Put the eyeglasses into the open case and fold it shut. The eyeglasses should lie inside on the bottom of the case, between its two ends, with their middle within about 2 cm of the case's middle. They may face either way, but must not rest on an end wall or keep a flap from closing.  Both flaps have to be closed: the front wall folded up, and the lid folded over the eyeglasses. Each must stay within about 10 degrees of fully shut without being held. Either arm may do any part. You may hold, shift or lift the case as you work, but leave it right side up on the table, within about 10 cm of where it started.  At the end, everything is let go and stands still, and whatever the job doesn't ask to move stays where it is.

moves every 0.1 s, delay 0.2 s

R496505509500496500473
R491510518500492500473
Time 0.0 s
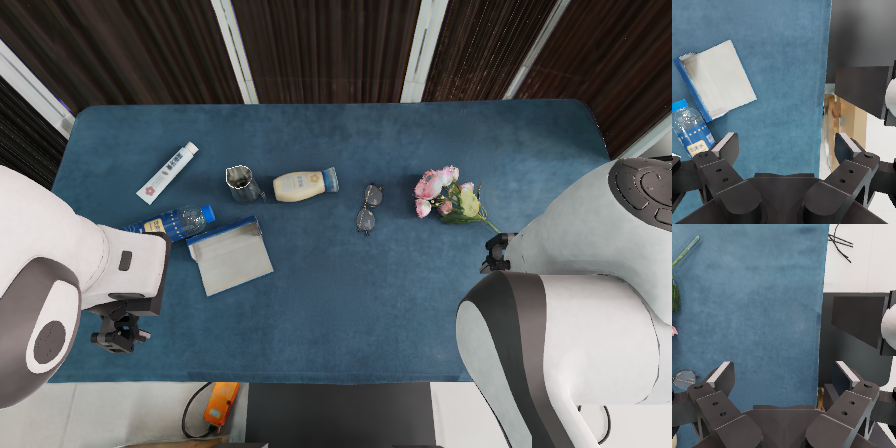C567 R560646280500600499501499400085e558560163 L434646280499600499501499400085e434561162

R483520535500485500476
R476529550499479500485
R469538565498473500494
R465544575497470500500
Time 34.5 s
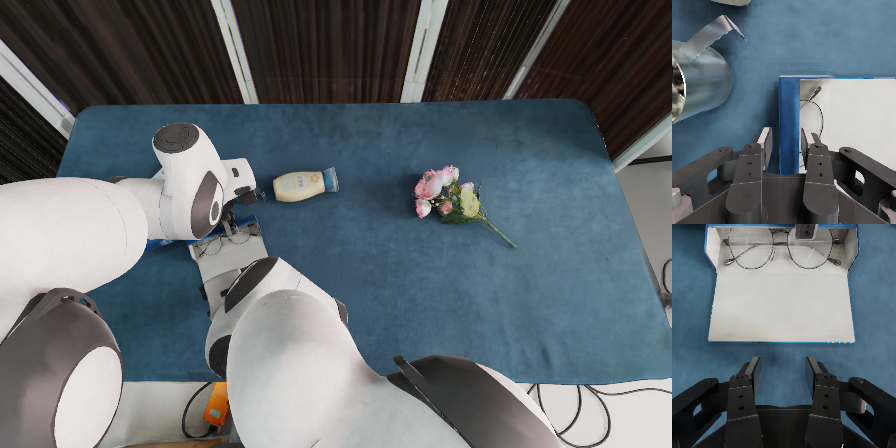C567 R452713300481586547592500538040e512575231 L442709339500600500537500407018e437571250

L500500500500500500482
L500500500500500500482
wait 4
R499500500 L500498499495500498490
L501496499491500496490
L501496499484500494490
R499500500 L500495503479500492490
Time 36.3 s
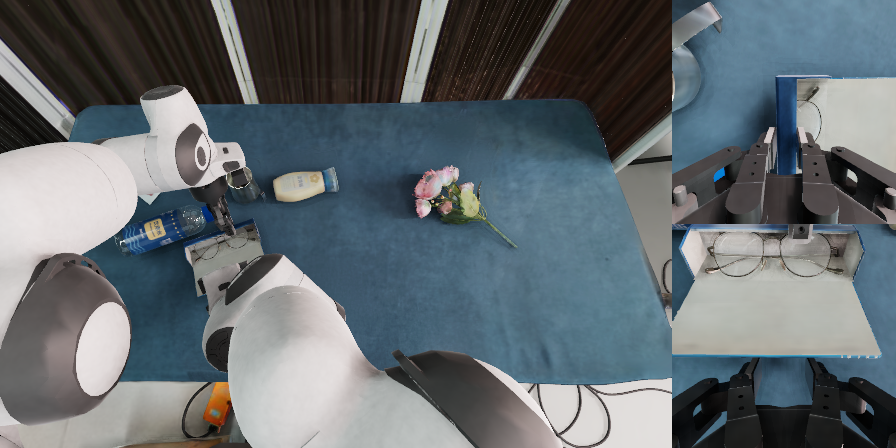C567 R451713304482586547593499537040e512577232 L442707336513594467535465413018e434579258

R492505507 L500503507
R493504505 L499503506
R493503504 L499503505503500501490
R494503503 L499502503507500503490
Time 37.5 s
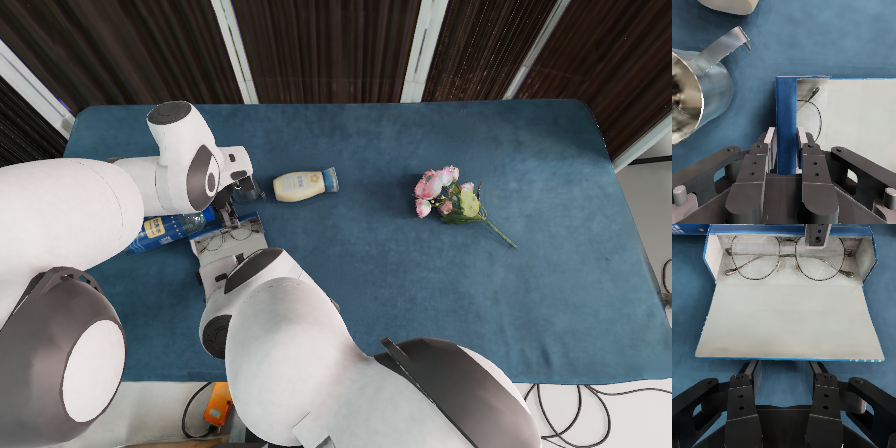C567 R449714307481586547592499538040e510579234 L443709341505600492536491407018e435574254

L495500491505499505490
L495500492504499504490
L495500492503499504490
L495500492503499504490
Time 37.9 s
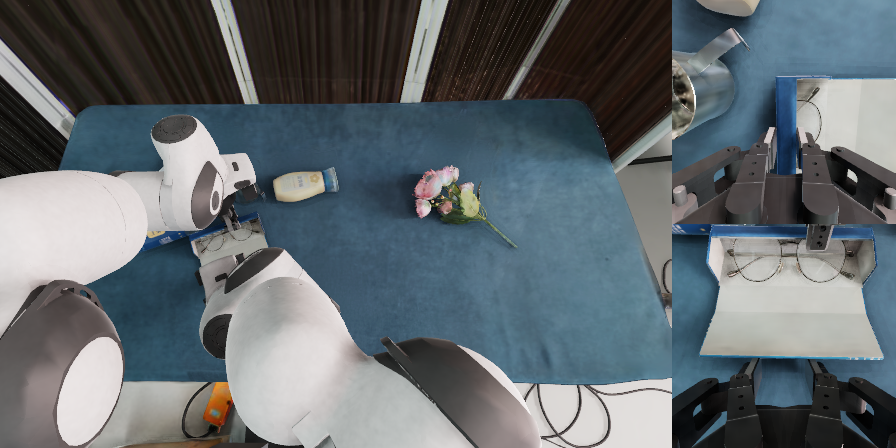C567 R448714307481586547592500538040e510579234 L443709341503600497537496407018e437572252

L495500492503499504490
L495500492503499504490
L495500492503499503490
L495500493
L495500493
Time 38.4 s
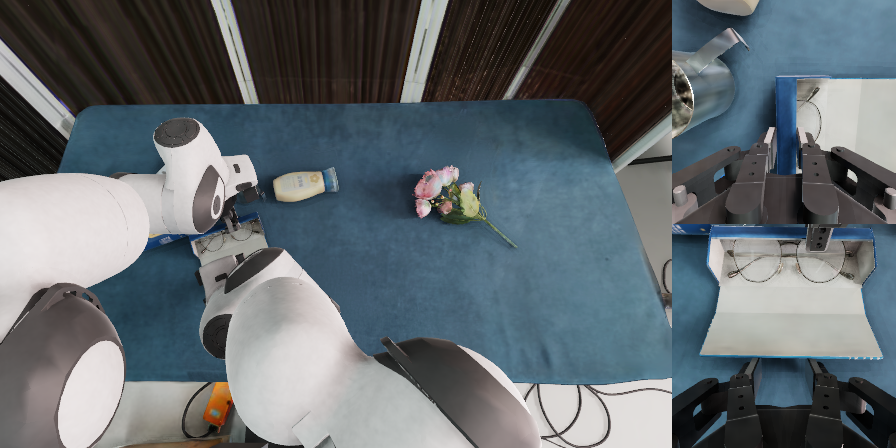C567 R448714307481586547592500538040e510579234 L443709341501600500537500407018e437572251

L497499495
L499499497
hold
L502499501
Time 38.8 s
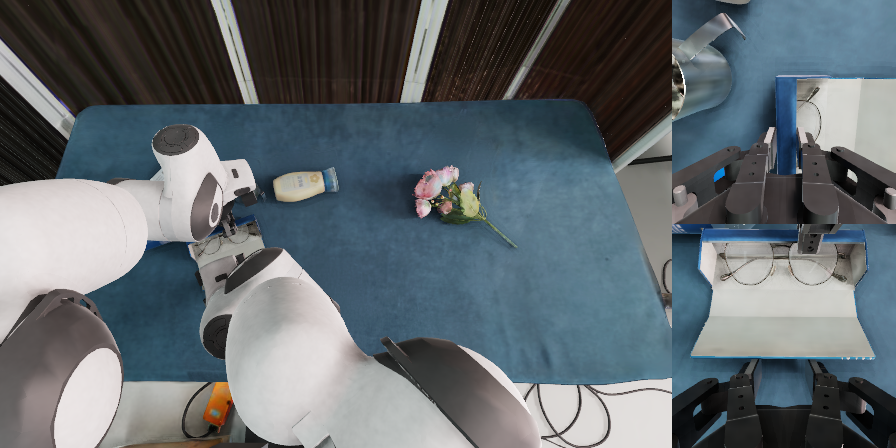C567 R448714307481586547592500538040e511579234 L441709339500600501538501407018e437571250

L503499501
L503499501
L503499501
L503499501
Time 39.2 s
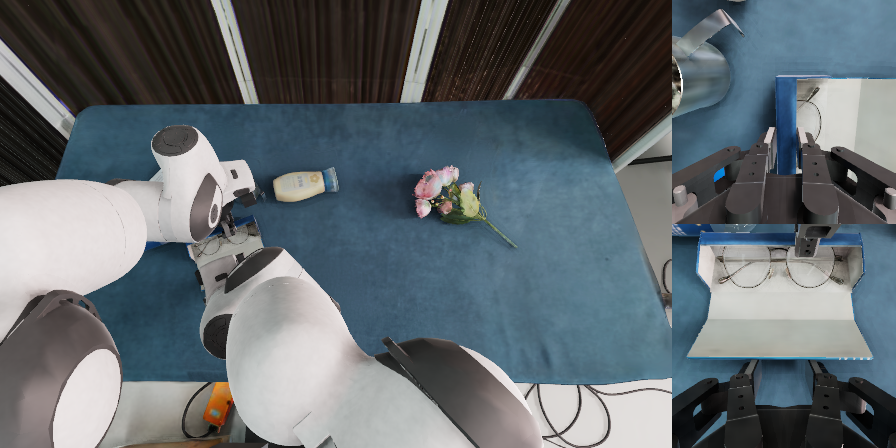C567 R449714307481586547592500538040e511579234 L441709339500600501538501407018e437571250

L503499501
L503499501
L503499501
L503499501
L502500501
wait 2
L500500502
L499500502
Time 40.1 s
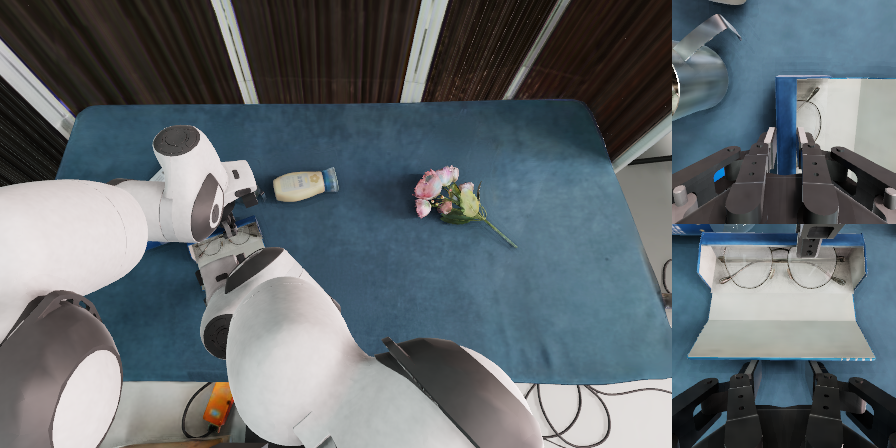C567 R449714307481586547592500538040e511579234 L442709338500600500537500407018e437571250

L499500502500500500516
L499500502500500500516
L499500502500500500516
L499500502500500500509
hold
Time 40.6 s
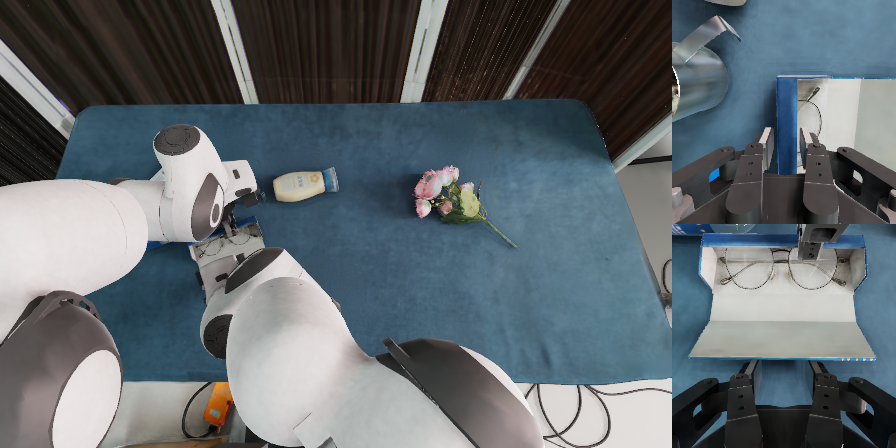C567 R449714307481586547592500538040e511579234 L442709339500600500537500407034e437571250

hold
L499501500
L499501500
L499501500
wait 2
L499494500
L499486500
R499498502 L498471504
R498495503 L497458506
R497490507 L494446513
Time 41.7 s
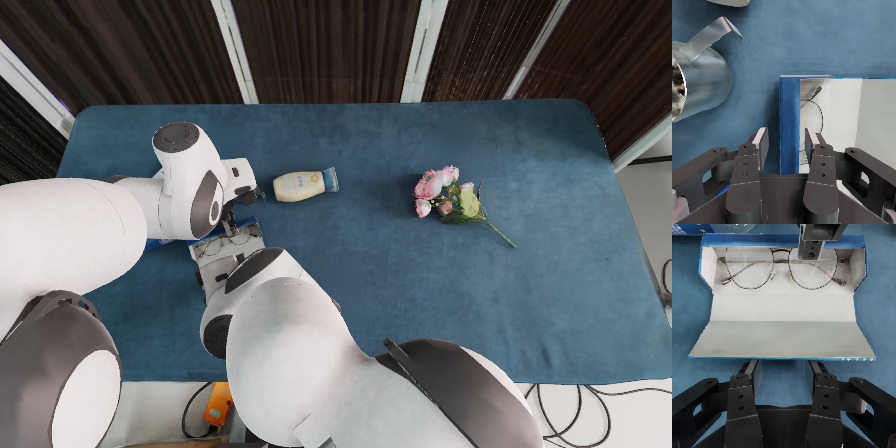C567 R449714307481586547592500538040e511579234 L442708339500600500537500407034e437570249

R496487510 L491440519
R495484517 L487442526
R494483522 L485447532
R493485526 L484458534
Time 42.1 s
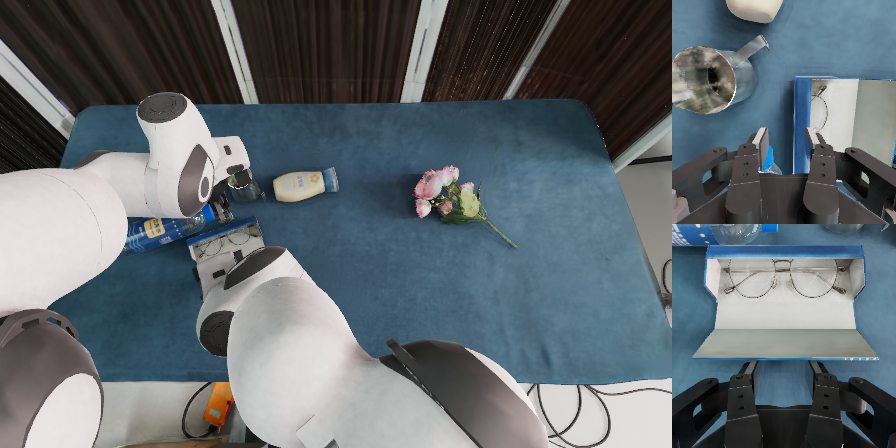C567 R447711309481586547593500538040e512578234 L441694344500600500538500408034e436567246

R492487528 L485466536
R489489532 L488478531
R486491534 L491487527
R485494535 L495497519
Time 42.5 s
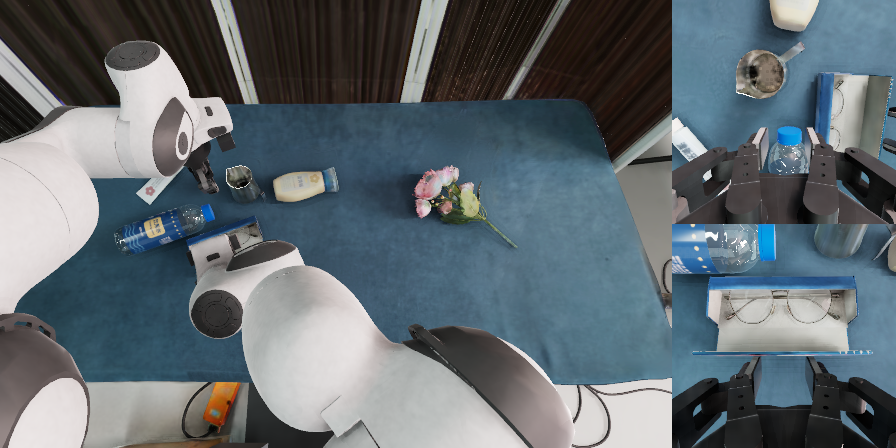C567 R445706316481586547593500537040e516577237 L435679354500600501539501408034e435567245

R484498536 L498502512
R484504535 L499504507
R484508533 L500503505
R485511529 L500501504
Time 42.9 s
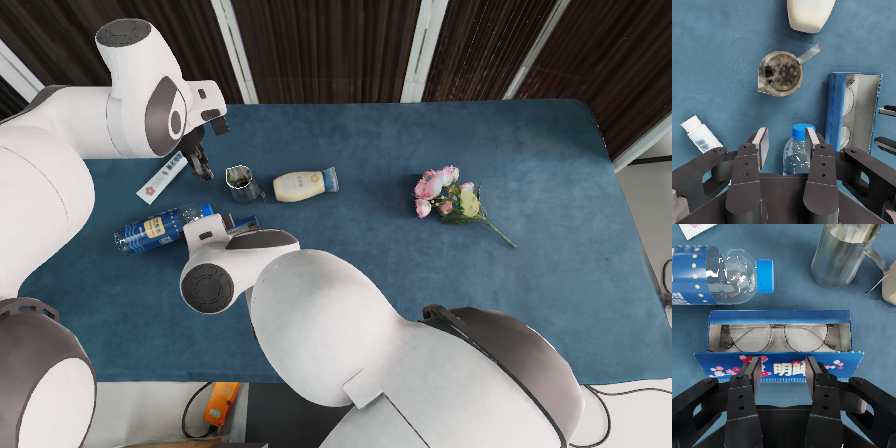C567 R443702324481586548593500537040e518578241 L434678358500600500539500408034e434569247

R486511525 L500500503
R488512519
R489513515
R491514512
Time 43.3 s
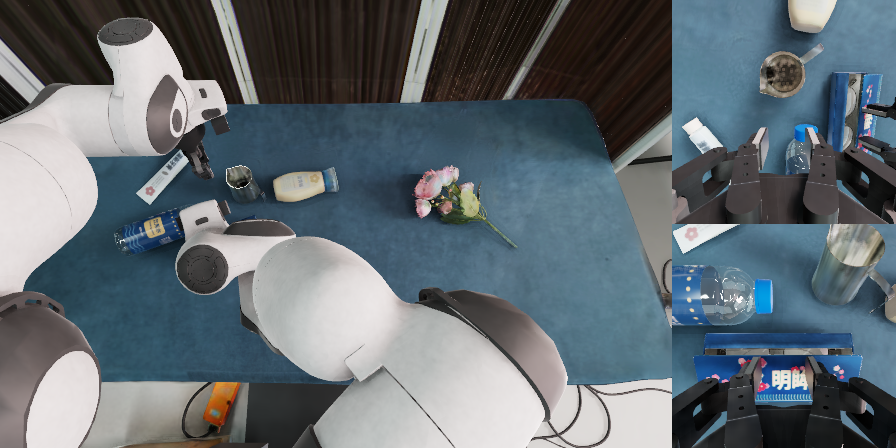C567 R440703330481586548593499537040e518581244 L434678359500600500537500407034e434569248

R492515511
R493515510
R493515510
R494513509
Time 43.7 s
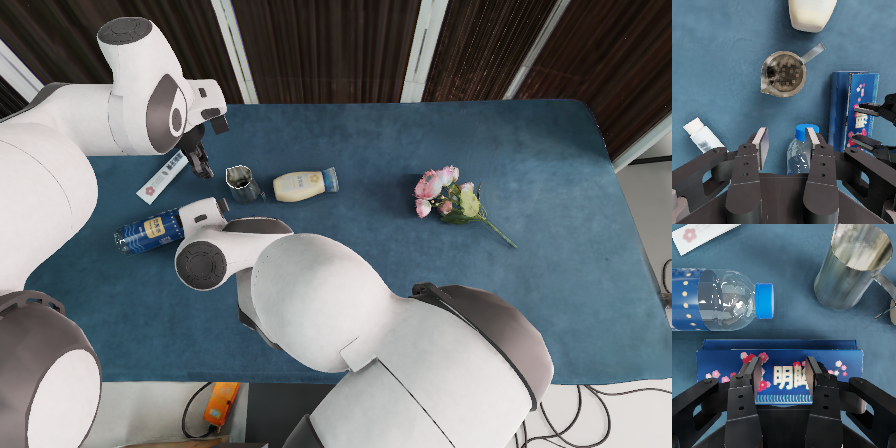C567 R440704331481586548593499537040e517583246 L434678359500600500537500407034e434569248

R495512508
R495512506
R496511506
R496510504
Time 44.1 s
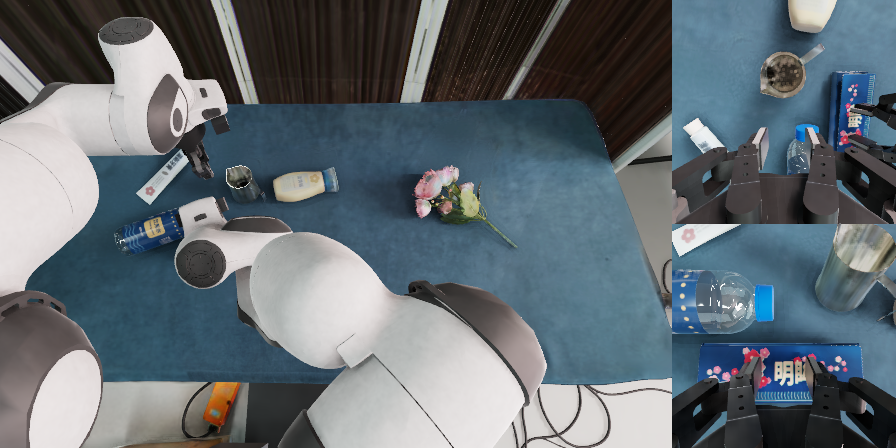C567 R439705332481586548593499537040e517584247 L434678359500600500537500407034e435569248

R497509502
R498507499
R499506498
R499506498
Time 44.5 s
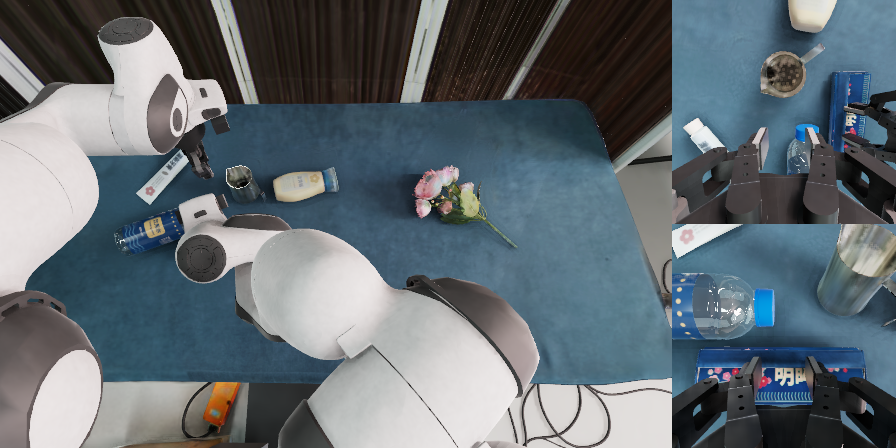C567 R438706334481586547592500538040e516586248 L434678359500600500537500407034e435569248

R499506498
R499497498
R499487498
R502470492
R504453485
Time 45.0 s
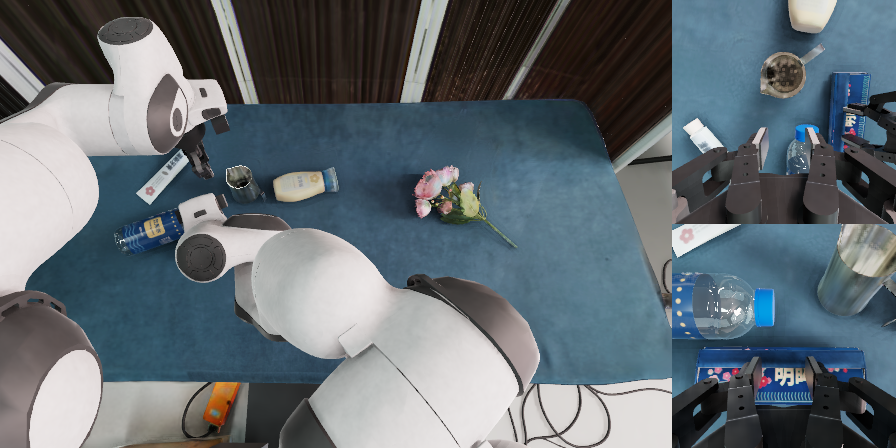C567 R438706334481586547592500538040e517586248 L434678359500600500537500407034e435569248

R511442474
R519438463
R524446459
R526455459
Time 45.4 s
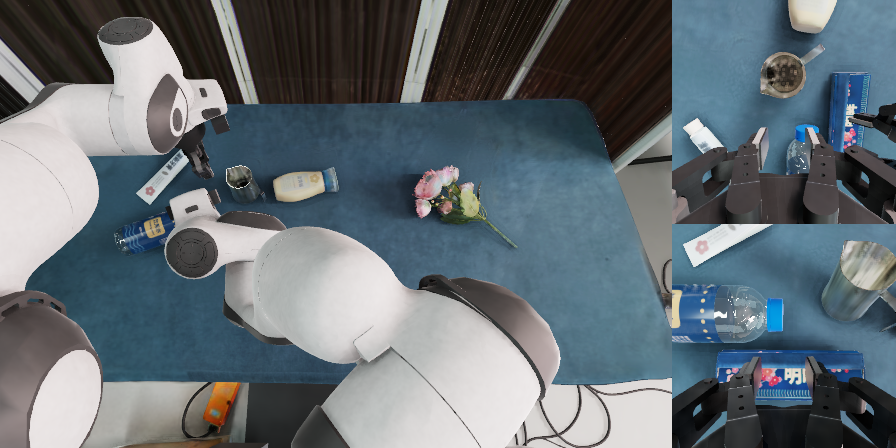C567 R436697331480586546592501539040e521580245 L434678359500600500537500407034e435569248

R525467466
R522475473
R518482482
R514487487
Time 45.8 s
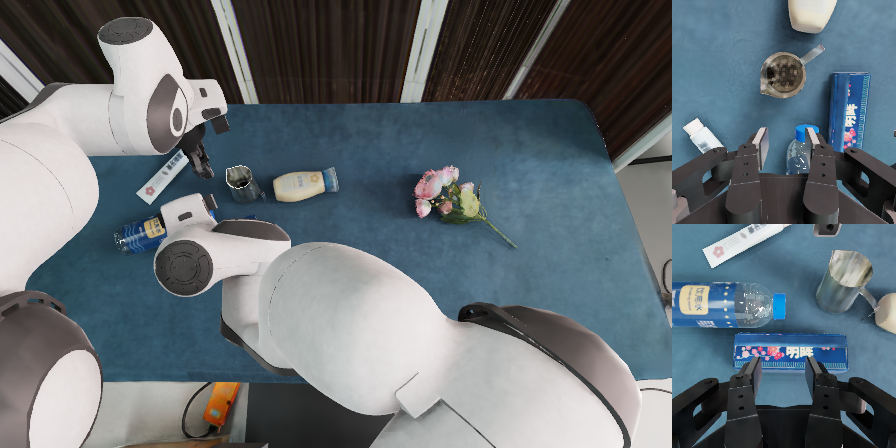C567 R440688323480586546592500539040e525572239 L434678359500600500537500407034e435569248

R512489491
R510490493
R510489493
R509489494
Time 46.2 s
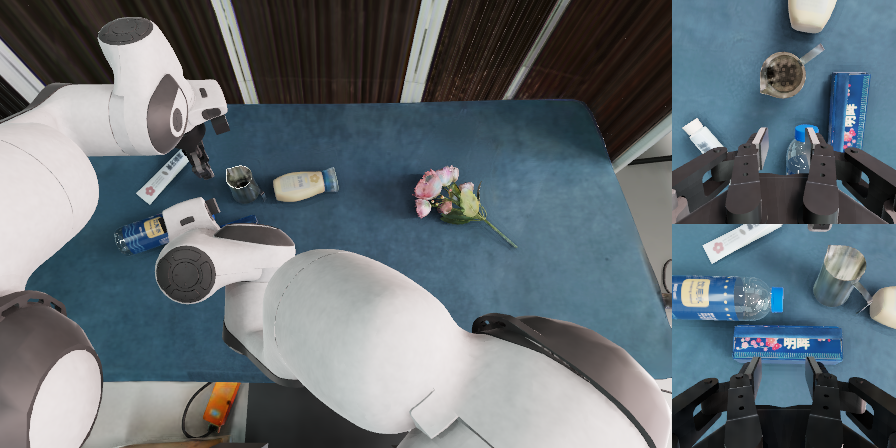C567 R441687321481587546592500539040e527570237 L434678359500600500537500407034e435569248

R508489494
R506491496
R504495497
R502499499
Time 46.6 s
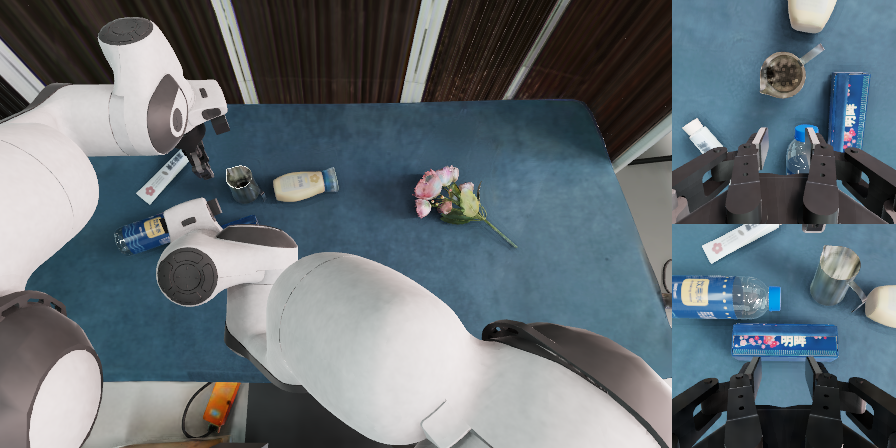C567 R443684320481586547592499539040e528569235 L434678359500600500537500407034e435569248

hold
R499503501
R498503502
R498502502
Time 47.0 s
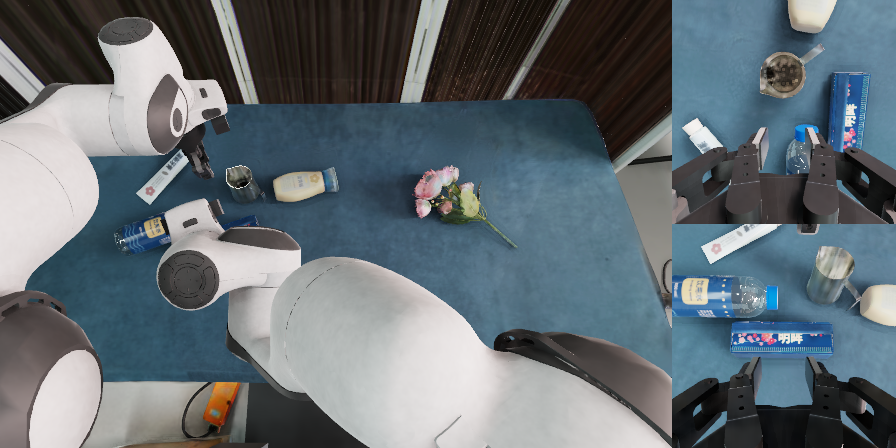C567 R444684319481586547592499538040e529567234 L434678359500600500537500407034e435569248

R498502502
R498502502
R498502502
R498502502
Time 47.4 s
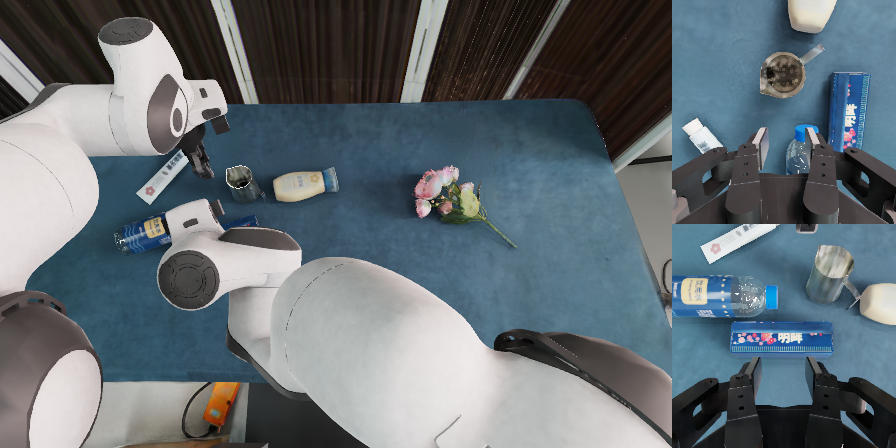C567 R444684319481586547593499538040e529567234 L434678359500600500537500407034e435569248

R498502502
R497501502
R497500503
R497499503
R498499502
hold
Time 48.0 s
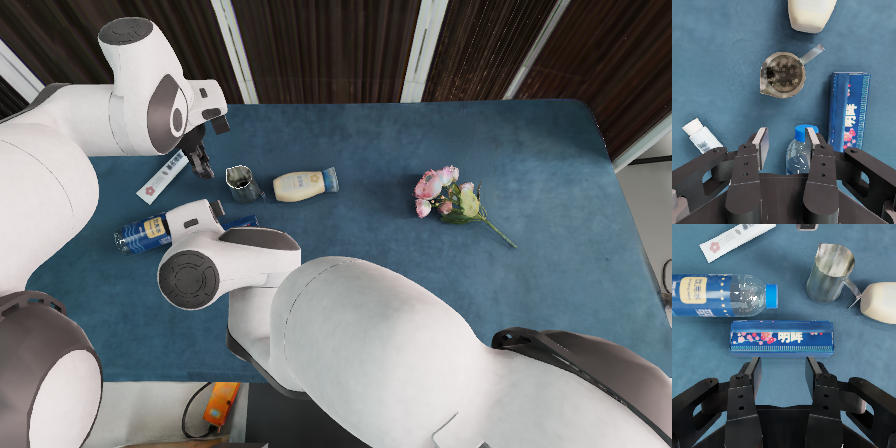C567 R444684319481586547593500538040e529568234 L434678359500600500537500407034e435569248

hold
hold
hold
hold
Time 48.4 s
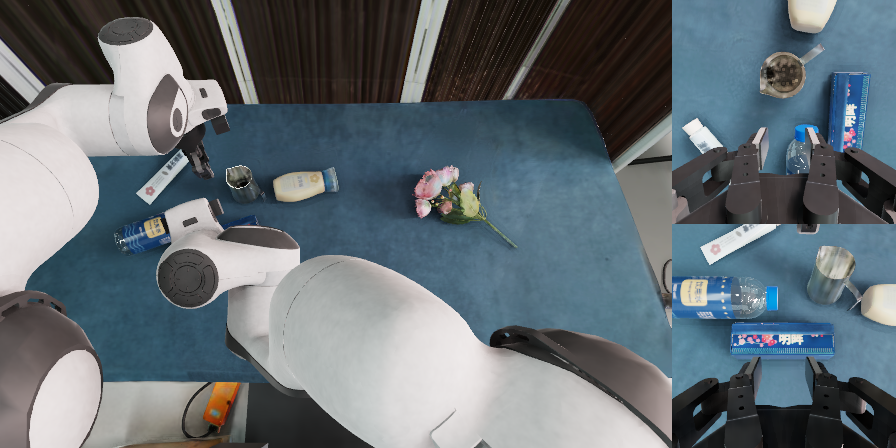C567 R444684320481586547593500538040e529568234 L434678359500600500537500407034e435569248

hold
hold
hold
hold
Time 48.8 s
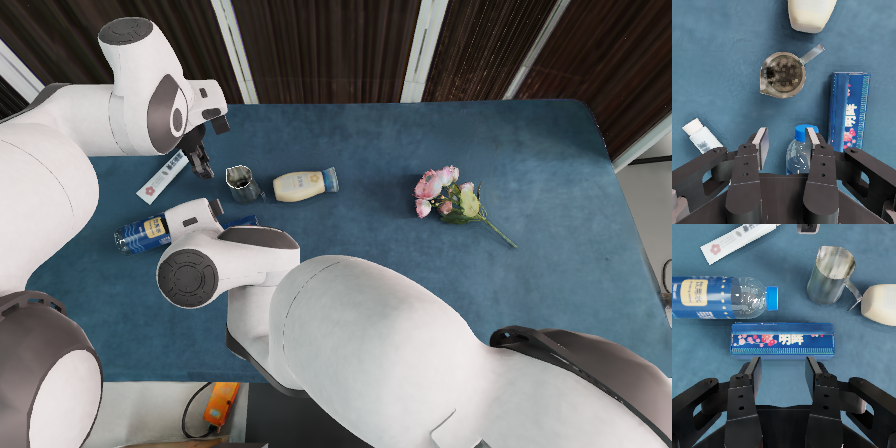C567 R444684320481586547593500538040e529568234 L434678359500600500537500407034e435569248

hold
hold
hold
hold
